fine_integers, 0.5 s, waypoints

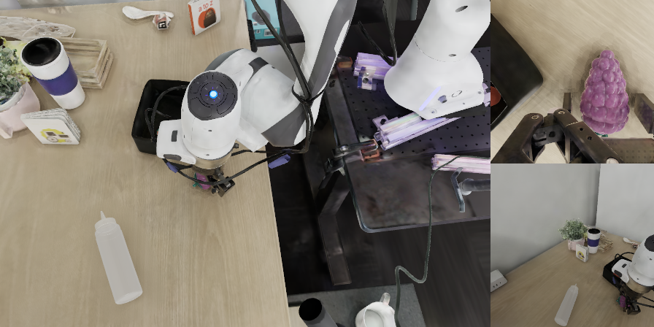R 509 152 17, 10 -15 -98, -57 81 -18, 66. Camera 468 526 757, -6 -47 -88, -99 12 0
50880,15168,1680,-9273,29345,-2661,6574

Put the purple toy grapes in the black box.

50884,15169,1682,-9270,29339,-2651,1142
